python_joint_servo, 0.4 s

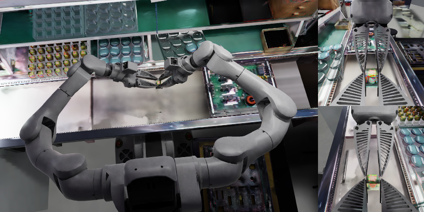R joints -19 -63 -55 -117 29 -43 60, 467 -72 151, 4 58 -82, 100 -6 1, 30. L joints 26 50 55 -99 -32 20 -61, 469 -37 154, -6 -82 -58, -100 7 0, 28. Camera -28 -30 1252, 32 -2 -95, -10 -100 -2
right.servo_j([-0.332, -1.104, -0.969, -2.038, 0.505, -0.758, 1.048])
right.gripper.move(0.030)
left.servo_j([0.454, 0.872, 0.954, -1.725, -0.560, 0.357, -1.061])
left.gripper.move(0.028)

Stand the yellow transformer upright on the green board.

right.servo_j([-0.333, -1.106, -0.969, -2.039, 0.504, -0.770, 1.049])
right.gripper.move(0.024)
left.servo_j([0.452, 0.872, 0.955, -1.721, -0.561, 0.355, -1.061])
left.gripper.move(0.046)
